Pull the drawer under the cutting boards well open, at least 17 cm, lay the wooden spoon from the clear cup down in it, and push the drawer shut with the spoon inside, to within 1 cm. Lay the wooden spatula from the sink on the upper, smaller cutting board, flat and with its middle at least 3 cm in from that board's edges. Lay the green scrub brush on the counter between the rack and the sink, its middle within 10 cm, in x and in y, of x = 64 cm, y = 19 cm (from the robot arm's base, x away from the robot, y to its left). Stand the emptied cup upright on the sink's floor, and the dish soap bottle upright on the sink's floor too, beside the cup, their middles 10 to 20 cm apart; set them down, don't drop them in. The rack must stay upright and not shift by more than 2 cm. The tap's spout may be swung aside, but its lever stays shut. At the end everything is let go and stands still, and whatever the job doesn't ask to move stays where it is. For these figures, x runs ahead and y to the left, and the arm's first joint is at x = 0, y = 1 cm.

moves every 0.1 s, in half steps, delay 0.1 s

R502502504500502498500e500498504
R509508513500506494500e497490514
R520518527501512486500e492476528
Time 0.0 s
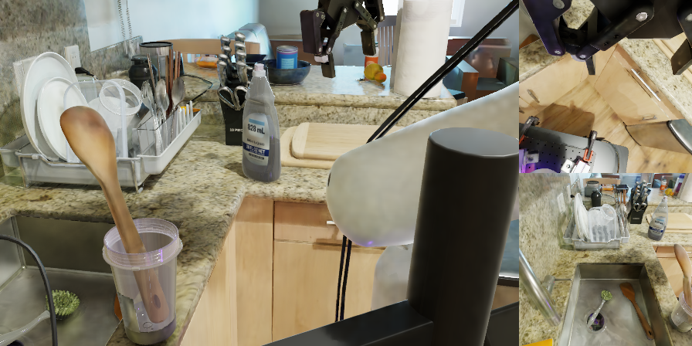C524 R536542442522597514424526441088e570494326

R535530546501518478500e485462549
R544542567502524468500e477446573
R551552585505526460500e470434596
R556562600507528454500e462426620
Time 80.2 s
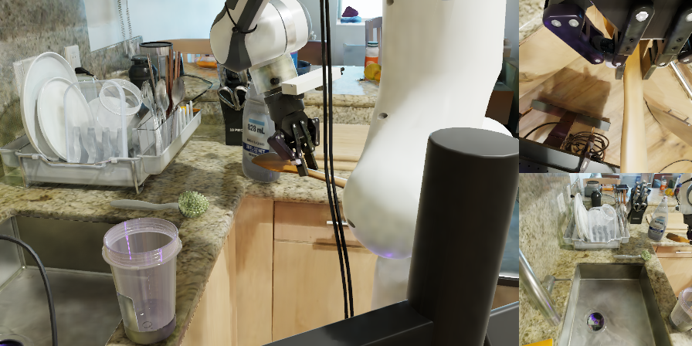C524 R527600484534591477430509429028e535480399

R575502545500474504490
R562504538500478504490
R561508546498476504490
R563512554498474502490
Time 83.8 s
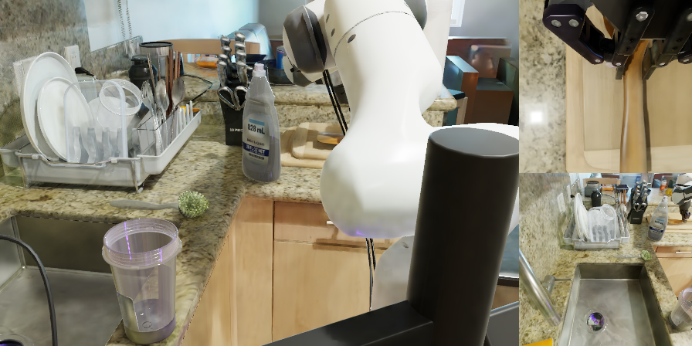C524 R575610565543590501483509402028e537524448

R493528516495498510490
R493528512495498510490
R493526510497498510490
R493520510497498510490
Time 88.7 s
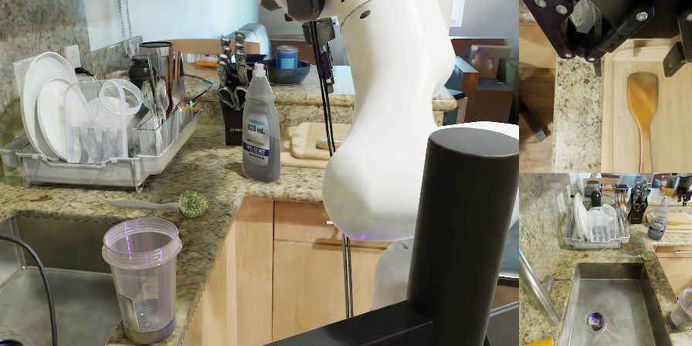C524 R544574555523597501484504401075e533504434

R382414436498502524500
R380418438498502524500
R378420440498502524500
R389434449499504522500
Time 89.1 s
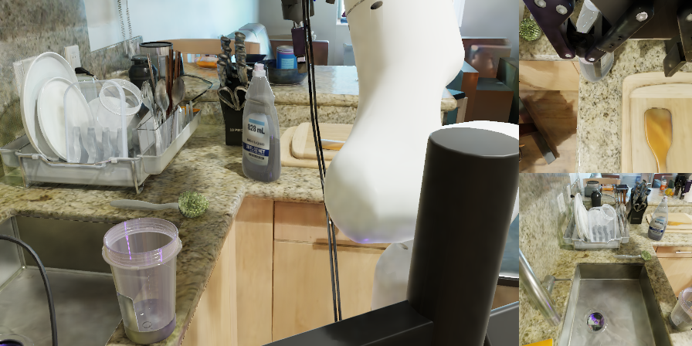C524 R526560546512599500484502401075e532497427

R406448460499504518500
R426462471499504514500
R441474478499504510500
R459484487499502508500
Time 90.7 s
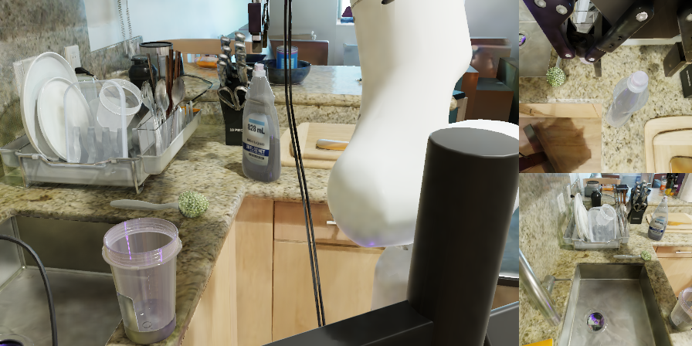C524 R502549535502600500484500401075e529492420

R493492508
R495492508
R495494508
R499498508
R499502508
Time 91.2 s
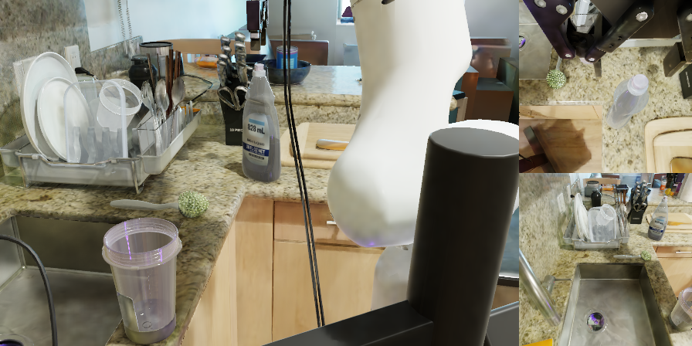C524 R501548535501600500483500401075e529492420

R501504508
R501506508
R500506506
R498504504
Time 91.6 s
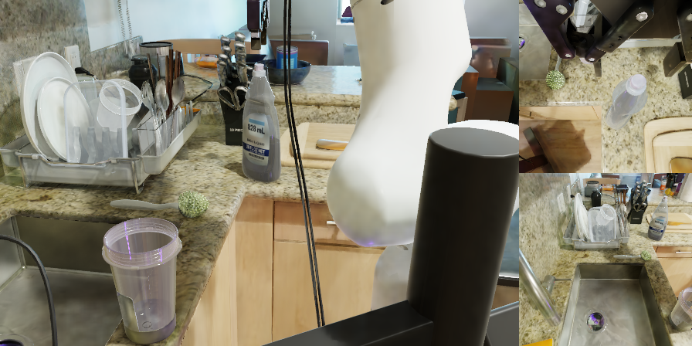C524 R501548536501600500482500402075e529492420

hold
hold
hold
hold
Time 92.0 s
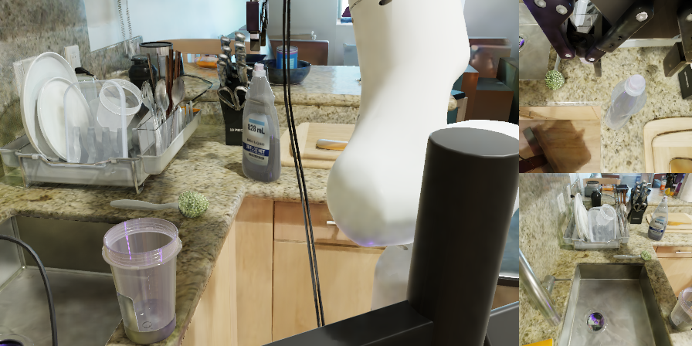C524 R501548536501600500482500402075e529493421

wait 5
R503520510
R505540522
R504570524
R504592526
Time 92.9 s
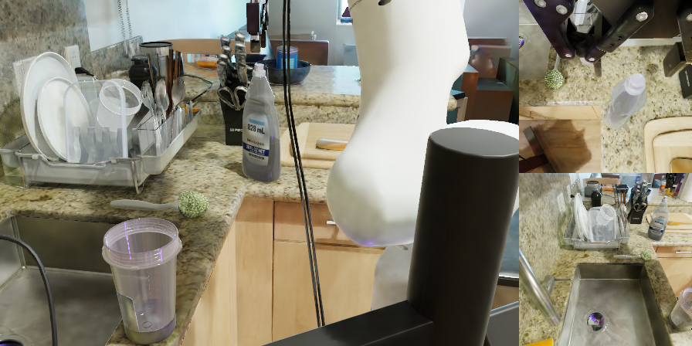C524 R501550537501600499482499402075e529493422

R501576522
R501568512
R500556506
R500546502504498504500
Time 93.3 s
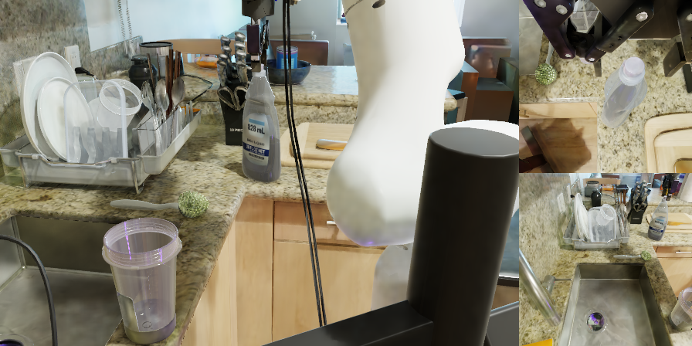C524 R502561540502600498481498402075e528496424

R500544500504498504500
R498530498504496502500
R500520498504496502500
R498510498504496502460
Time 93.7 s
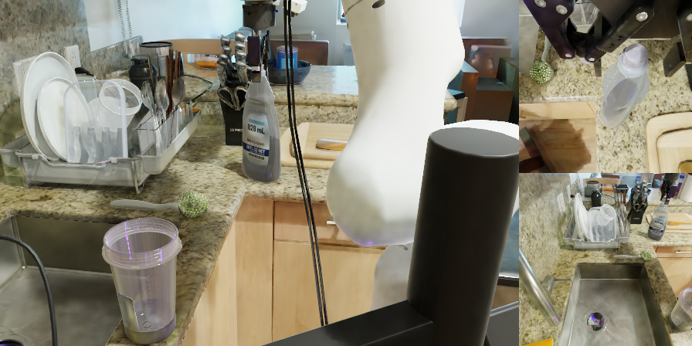C524 R502566540501600498481498402075e528496424

R498506498504496502460
R498504498504496502460
R498504498504496502460
R498502494504496502460
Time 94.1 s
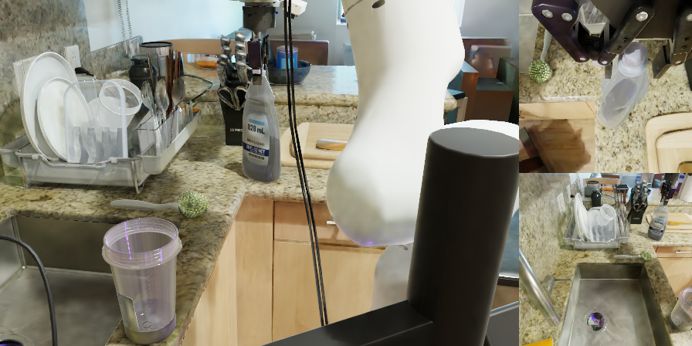C524 R502567540501600499481499402048e528496424

R500502494502498500460
R498500494502498500460
R500502494500500500460
R500502496500500500460
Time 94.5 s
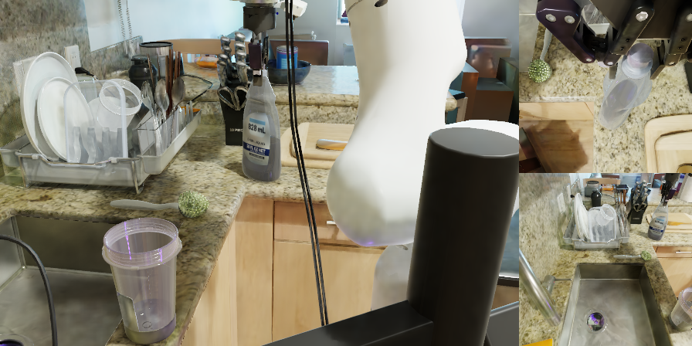C524 R502567540500600500482500402043e528494423

hold
hold
hold
hold
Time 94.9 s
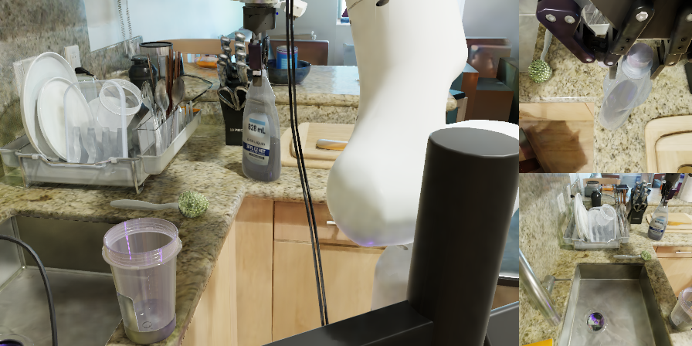C524 R501567540500600501482500402043e528494422

R502484500
R502466500
R502454500
R502442500
R502444504
R502450506
R501462508
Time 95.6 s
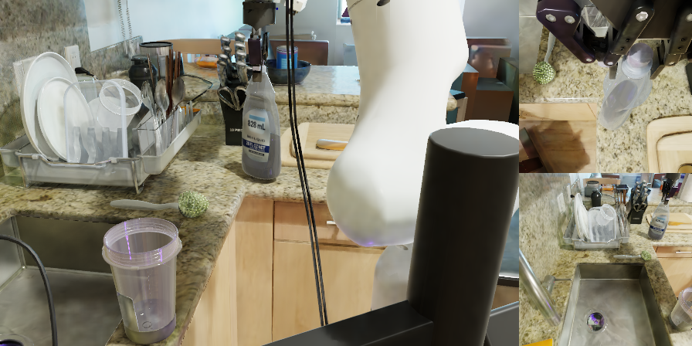C524 R501564539500600500483500402043e528493422

R503470508
R503472510
R503474510
R503476510
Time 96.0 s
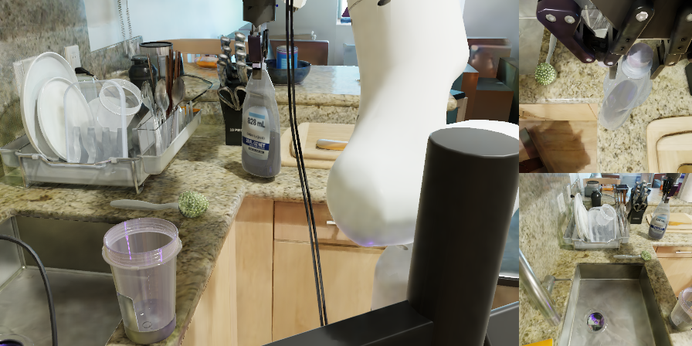C524 R501563538499600499483499402043e528493422

R503482512
R501490512
R501500510
R499506508
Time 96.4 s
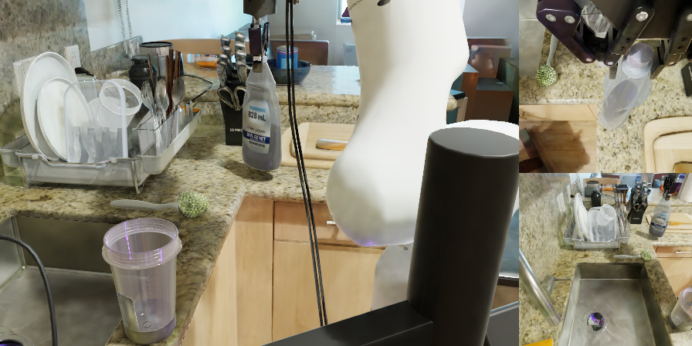C524 R502559539500600500483500402043e529493422

R500508504
R500504502
hold
hold
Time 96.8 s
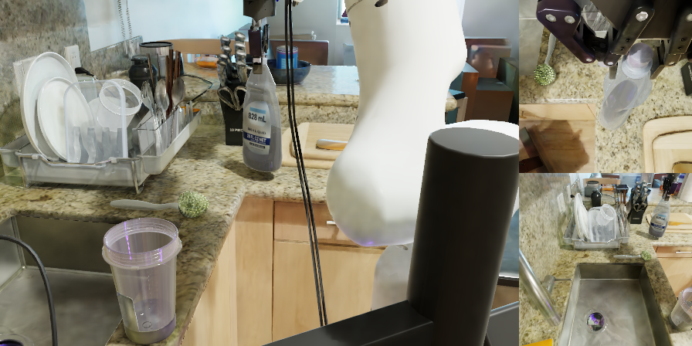C524 R502561540500600500482500402043e528494423

R500496498
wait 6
R483488479
R469476460
R450470439
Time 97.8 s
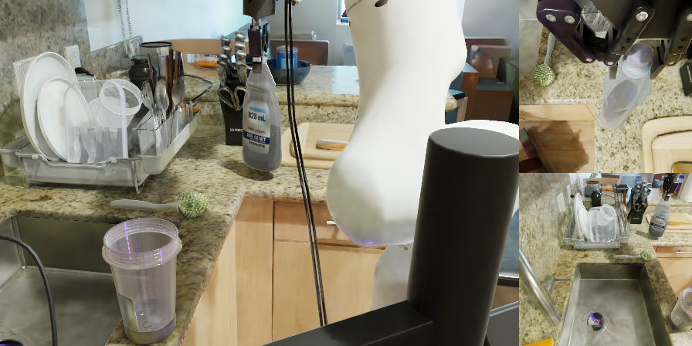C524 R502560540500600500482500402043e528494423

R439470420
R436474408
R457486423
R461490423
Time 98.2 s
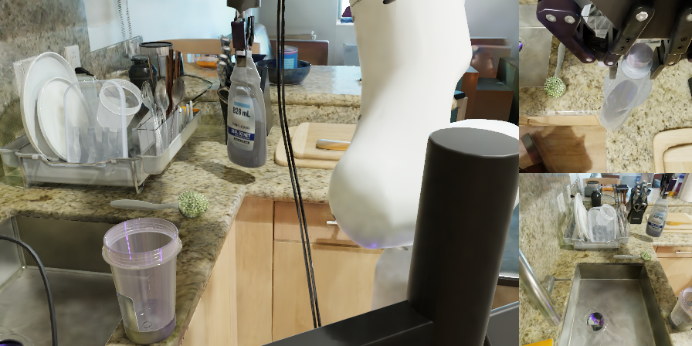C524 R492555532499600500482500402042e527491417

R463492423
R455492419
R464494434
R460492431
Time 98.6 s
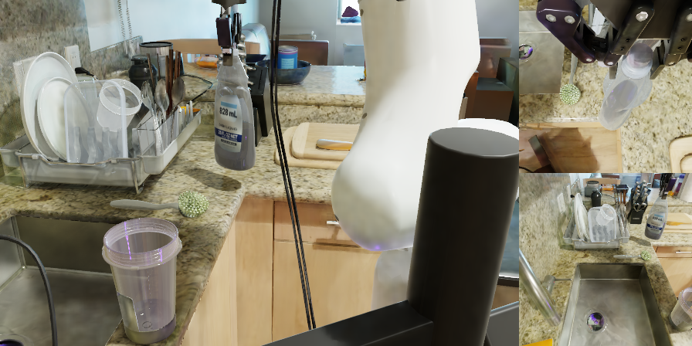C524 R485553522500600499482499402042e528487411

R458490429
R451490423
R462492437
R460492435
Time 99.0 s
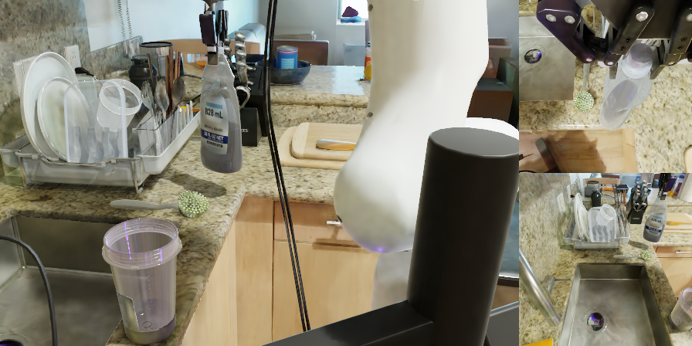C524 R478550513500600498482498402042e528484406

R458494433
R451492425
R462496439
R460498437
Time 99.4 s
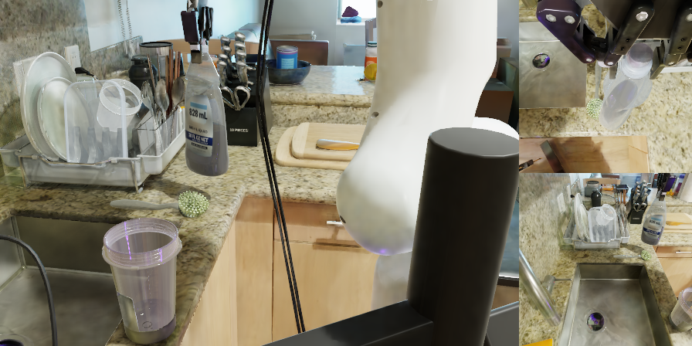C524 R470548504500600498482498402042e529482401

R458500435
R451502427
R462504441
R460508439
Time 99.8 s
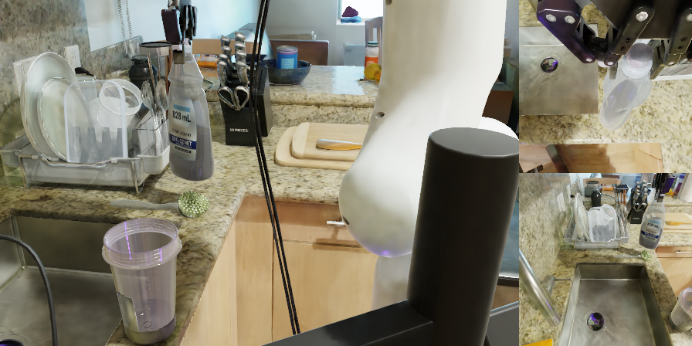C524 R463547495500600498482498402042e530480397

R458512437
R450518431
R461516445
R460524443
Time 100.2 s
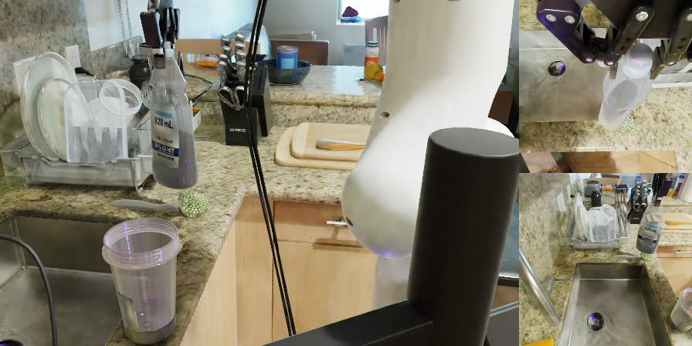C524 R456548486500600498482498402042e530479393

R460530441
R454538435
R465532448
R465538448
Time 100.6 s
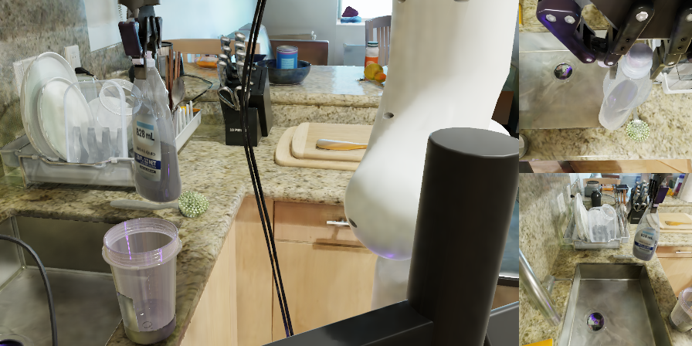C524 R448551478500600498482498402042e530479391

R465546450
R462554443
R471546454
R471552454
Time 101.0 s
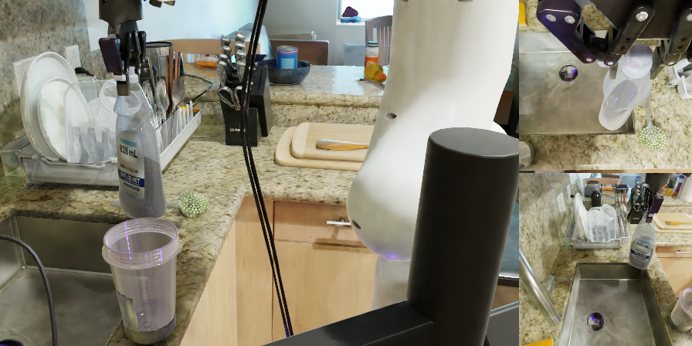C524 R442557470500600498482498402042e529478390

R473560456
R469570454
R476558464
R476566466
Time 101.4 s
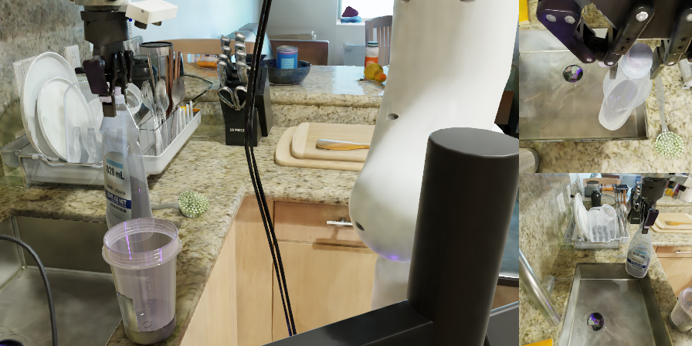C524 R437565463500600498482498402042e528478389

R476572470
R472586468
R478572474
R479578477
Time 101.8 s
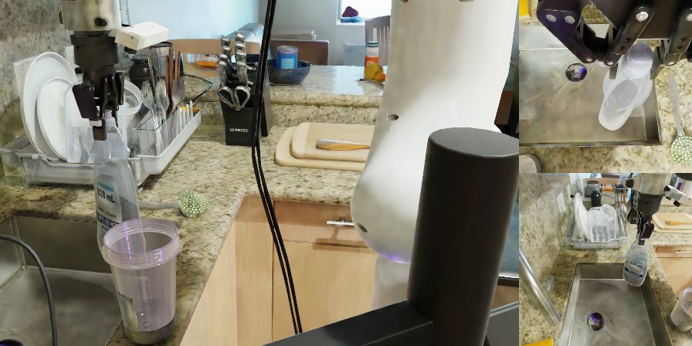C524 R434574458500600498481498402042e527479389

R479582479
R479590479
R485574483
R489576485
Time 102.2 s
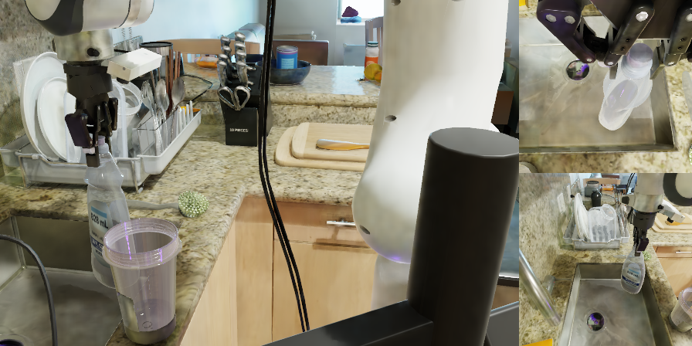C524 R431585455500600498481498402042e524480390

R491570489
R493568491
R495564492
R496550494
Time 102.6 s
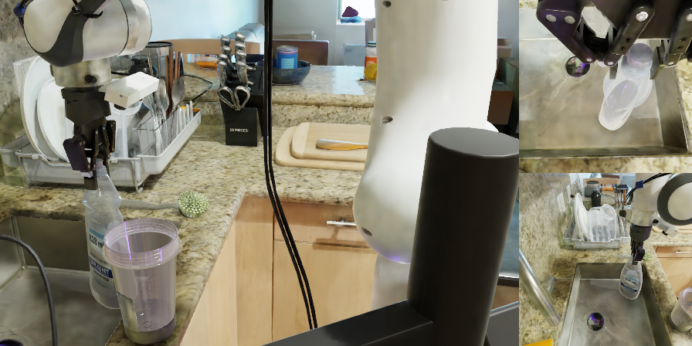C524 R429594454500600498481499402042e520481392

R496542496
R498536496
R498532496
R498530496
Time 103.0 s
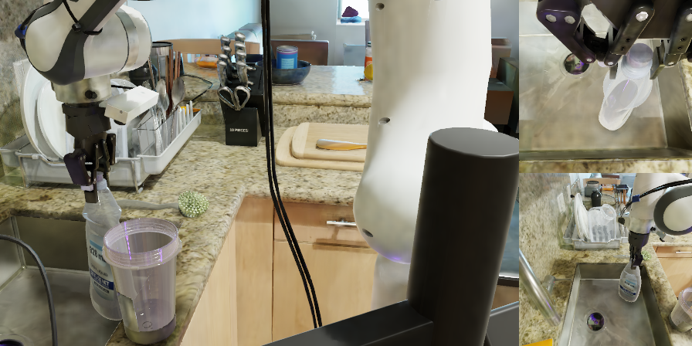C524 R429600453500600498481499402042e518483393

R500530496
R500530496
R500530496
R500524496
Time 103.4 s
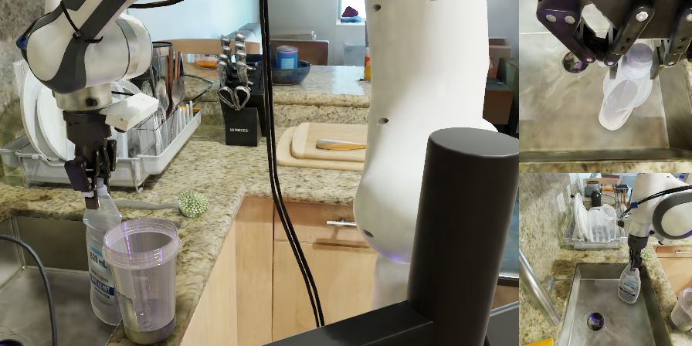C524 R429603453500600499481499402042e517483394

R500518496
R500514496
R500510496504498500533
R500508494502498500533
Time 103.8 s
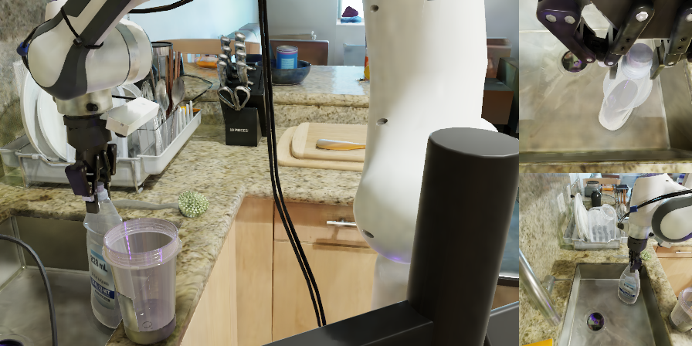C524 R429604453500600499482499402042e517484394

R502506496502498500533
R504506496500500500525
R506506498500500498517
R506504498500500498508
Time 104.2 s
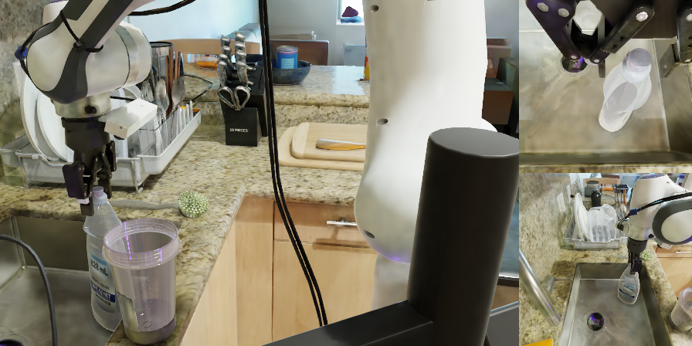C524 R428605453500600500482500402067e516484394

R504502498
hold
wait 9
R502470500
R502440500
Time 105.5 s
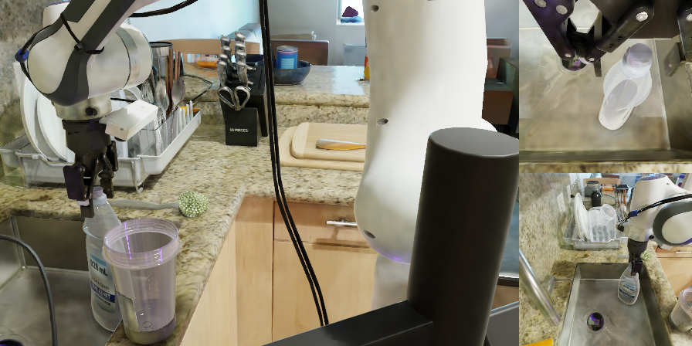C524 R429605453500600500482500402075e517483394

R507422490
R513414481
R525426456
R536442436
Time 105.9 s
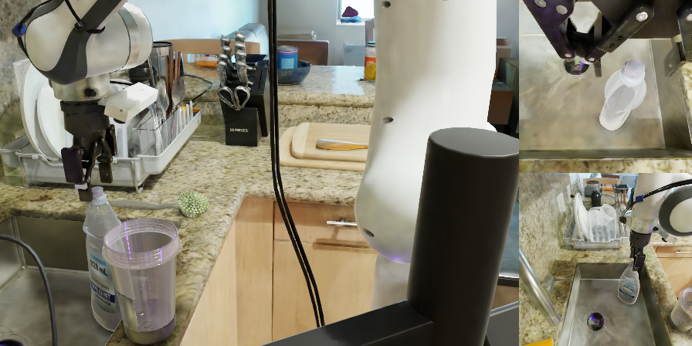C524 R429596452500600501482501402075e521481391

R541462428
R547472417496500498465
R550476409496500500465
R552476405496500500468
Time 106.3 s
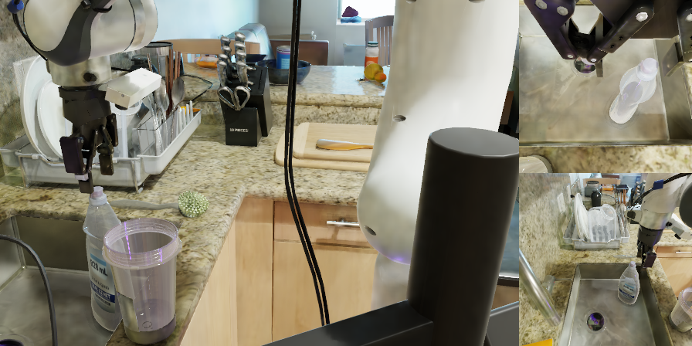C524 R433590443500600501483501402067e528478385

R541482426498500500477
R539480422496502500487
R539480418
R542478409
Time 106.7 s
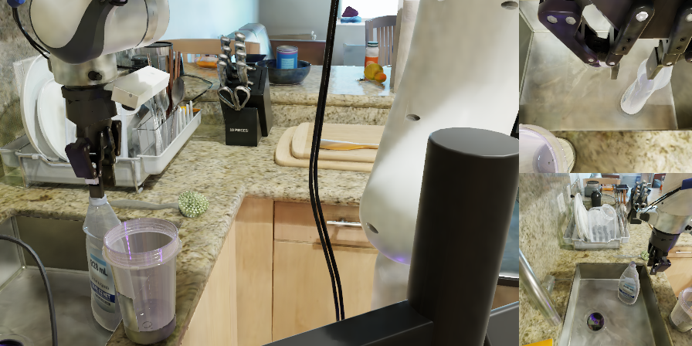C524 R439587432501600502483502402039e536476378

R531482428
R533478424
R535478418
R540476408
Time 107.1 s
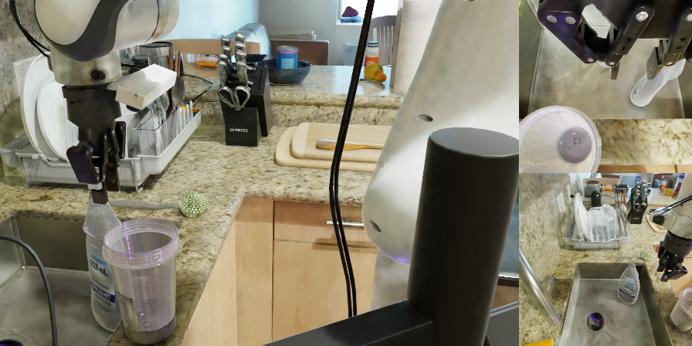C524 R443585422501600502483502402040e544475373

R533480426
R535478422
R537478418
R540478408
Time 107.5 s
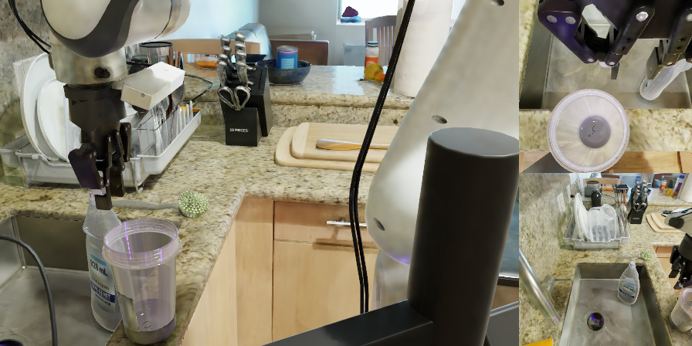C524 R448582412501600502483502402040e552475368

R531482426
R533480426
R533480428
R531480426
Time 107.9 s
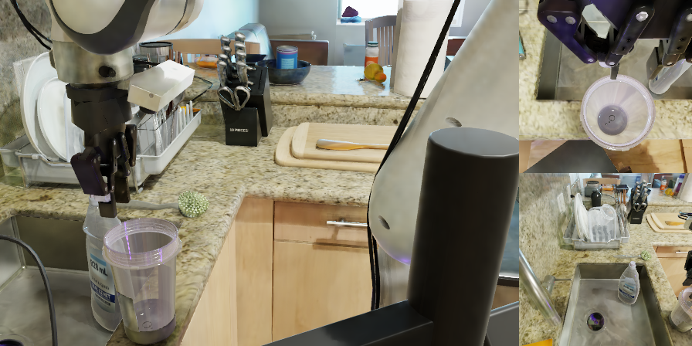C524 R452580403501600502483502402040e559476364

R529482430
R522484445
R519488453
R517490459
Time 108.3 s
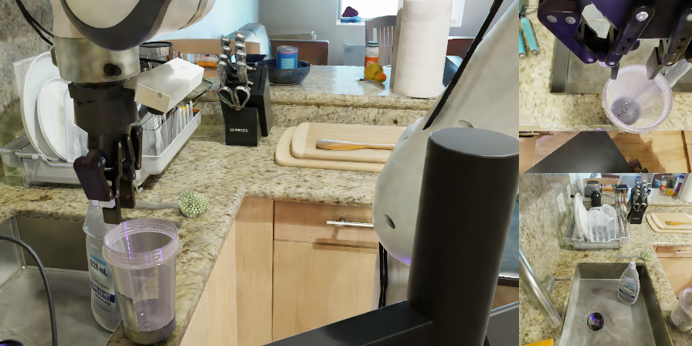C524 R456578394501600502482502402040e567478360

R513490461
R510492463
R508492464
R508492466
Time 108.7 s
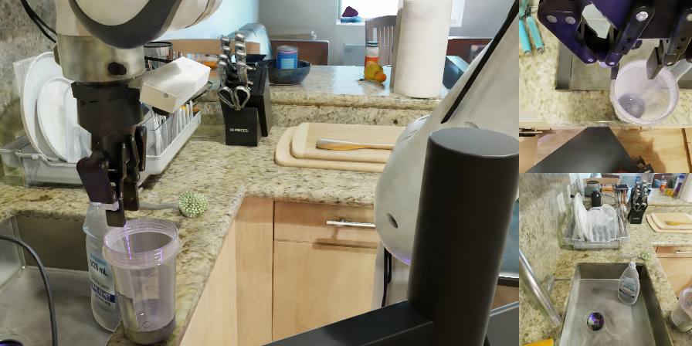C524 R458577391500600502482502402040e570479359

R508492466
R508492468
R506492472
R503494478
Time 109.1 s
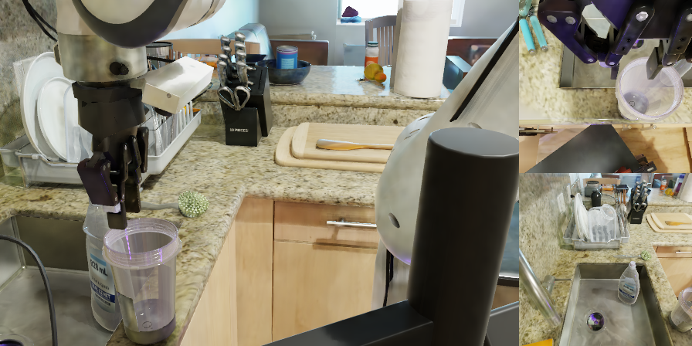C524 R459576389500600502482502402040e572480358

R501494480
R499496482
R499496482
R499496482
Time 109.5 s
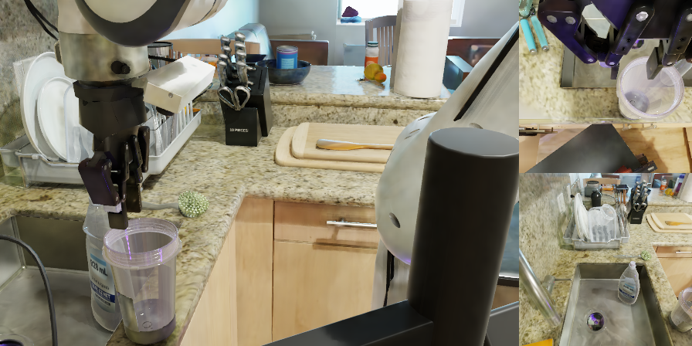C524 R459576388500600502482502402040e573480358

R499496486
R499496492
R498496498
R498496502
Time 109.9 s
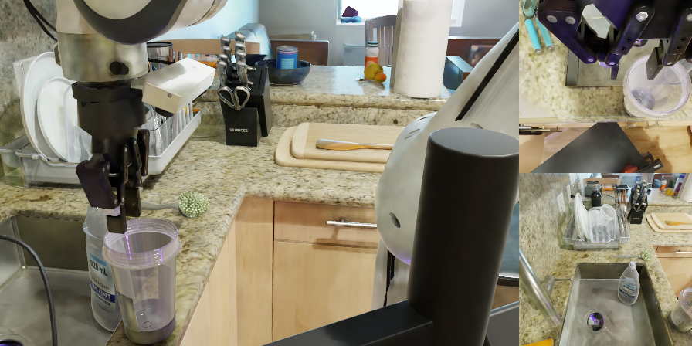C524 R460576386500600500482500402040e573480357

R498496504
R498496504
R498498504
R498498504
R498500504
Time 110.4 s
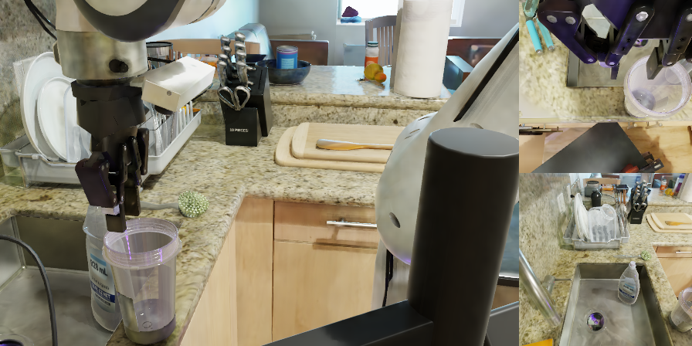C524 R460576385500600500482500402040e573480357

hold
hold
hold
hold
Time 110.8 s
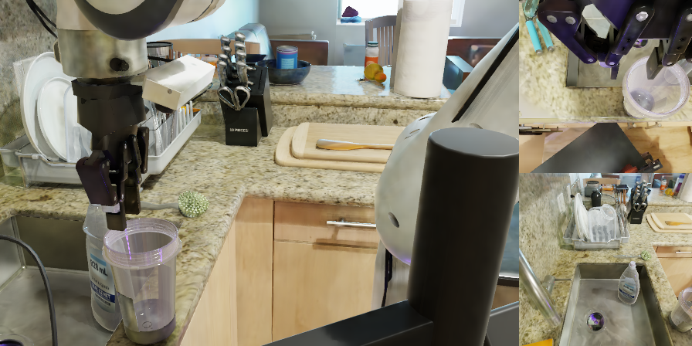C524 R460575386500600500482500402040e573480357

hold
R498530502
R498556504
R498556506
R498566506
R498566506
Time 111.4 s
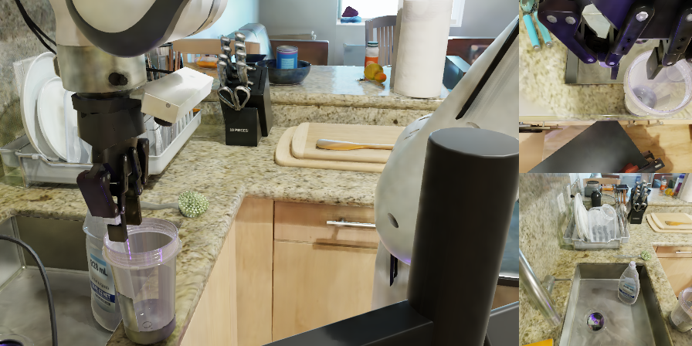C524 R460580386502600499482500402040e570480358

R498554504
R498548502
R498544502
R498534502504500506500
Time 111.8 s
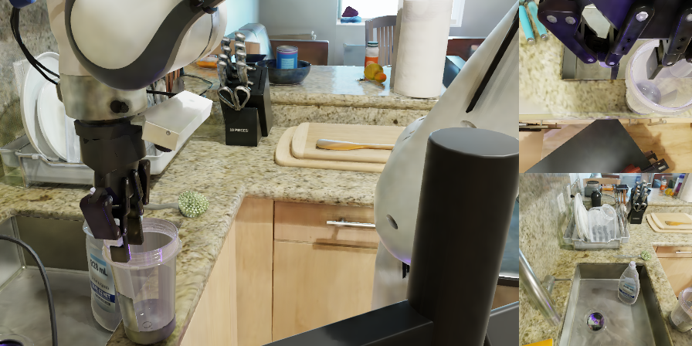C524 R459586386503600499482499402040e567478359

R500524502504500506500
R500516502
R500510504502500504460
R500510504502500504460
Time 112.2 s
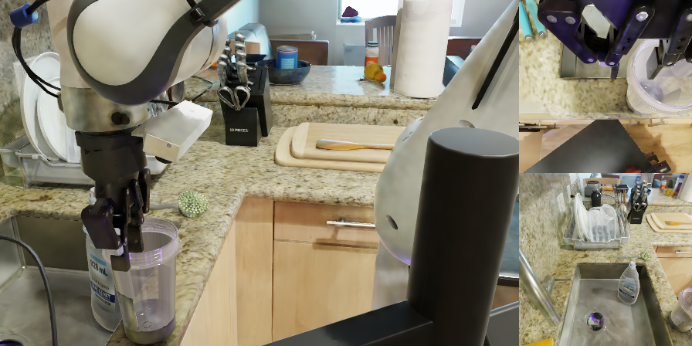C524 R459589386502600499482500402038e566478359

R500510504502500504463
R502508502502500504472
R502506500502500502482
R502502500500500502491
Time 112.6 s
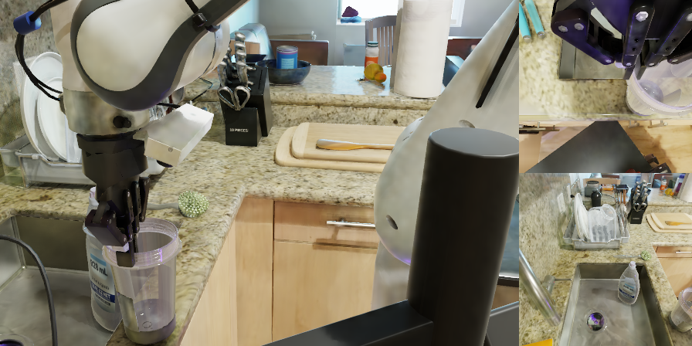C524 R459590387501600500482500402007e566478359

R502500498500500502494
R502500498500500502494
R502500498500500502494
hold
